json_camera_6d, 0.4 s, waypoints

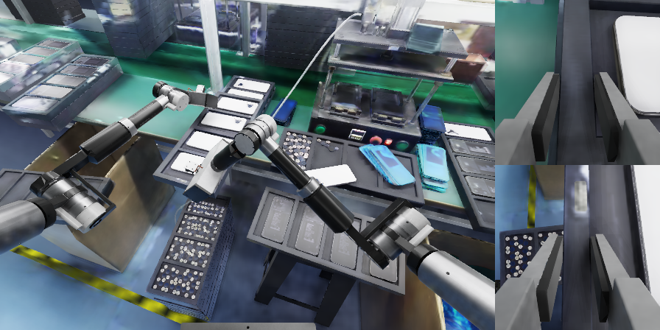R -160 55 690, -54 34 77, 35 -74 57, 15. L -153 -249 949, 32 -13 94, 93 20 -29, 19. Base. Head 0 50. Camera 653, 0 -65 -76
{"right": {"position": [-0.160, 0.055, 0.690], "rotation": [-0.765, -0.578, -0.285, 0.347, -0.742, 0.573], "gripper": 0.015}, "left": {"position": [-0.153, -0.249, 0.949], "rotation": [0.154, -0.971, -0.183, 0.934, 0.204, -0.294], "gripper": 0.019}, "base": [0.000, 0.000, 0.000], "head": [0.000, 0.873]}

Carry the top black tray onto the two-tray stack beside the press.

{"right": {"position": [-0.162, 0.056, 0.692], "rotation": [-0.760, -0.585, -0.282, 0.353, -0.737, 0.577], "gripper": 0.000}, "left": {"position": [-0.151, -0.248, 0.951], "rotation": [0.147, -0.973, -0.180, 0.936, 0.196, -0.294], "gripper": 0.000}, "base": [0.000, 0.000, 0.000], "head": [0.000, 0.871]}
